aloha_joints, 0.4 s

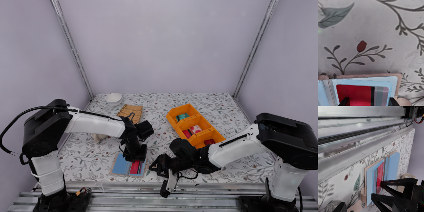R joints 69 106 45 23 -15 -100, 118 37 55, 3 80 -60, 3 60 80, 52. L joints -54 107 64 -43 4 -51, 184 123 22, -1 -9 -100, -8 -99 9, 43. Camera -169 8 666, 77 2 -64, 2 -100 -1
[-0.944, 1.861, 1.115, -0.757, 0.068, -0.882, 0.48, 1.206, 1.845, 0.785, 0.394, -0.263, -1.750, 0.58]

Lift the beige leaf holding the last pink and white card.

[-0.789, 1.670, 0.860, -0.467, 0.354, -0.773, 0.44, 1.219, 1.903, 1.001, 0.168, -0.222, -1.747, 0.57]
